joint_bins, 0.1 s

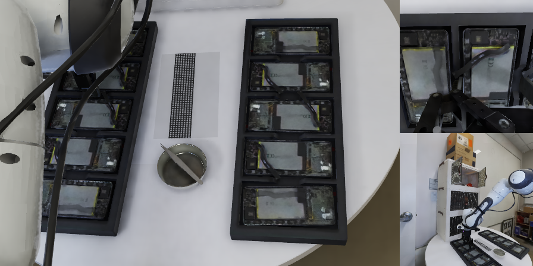R joints 0 64 14 -83 -19 142 -65, 666 145 21, -2 1 -100, -100 4 2, 82. Camera 0 -207 864, 53 14 -83, 8 -99 -12

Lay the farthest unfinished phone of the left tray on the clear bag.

128 128 128 128 128 128 128 234
